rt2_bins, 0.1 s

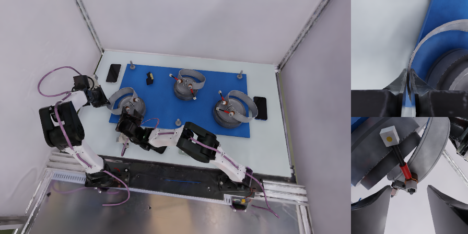R 315 232 107, 76 51 -41, -15 74 66, 58. L 396 372 56, 57 -13 -81, 23 -93 30, 5. Camera -149 -25 937, 47 3 -88, 3 -100 -1

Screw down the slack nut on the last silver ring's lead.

0 126 129 128 131 128 126 88 128 128 128 128 128 128 255
